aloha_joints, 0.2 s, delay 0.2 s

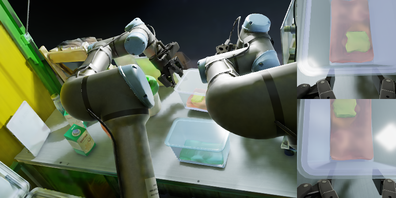R joints -67 -134 -69 -55 111 -59, 757 76 101, 4 39 -92, 99 -12 -1, 61. L joints -67 -141 -51 -92 68 122, 782 290 108, -5 -43 -90, -99 12 0, 60. Camera -100 -229 866, 62 50 -60, 39 -86 -32
[-1.161, -2.457, -0.888, -1.609, 1.182, 2.128, 0.69, -1.163, -2.346, -1.204, -0.952, 1.929, -1.022, 0.69]

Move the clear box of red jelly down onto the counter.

[-1.165, -2.462, -0.895, -1.600, 1.179, 2.129, 0.69, -1.160, -2.351, -1.209, -0.937, 1.932, -1.021, 0.69]
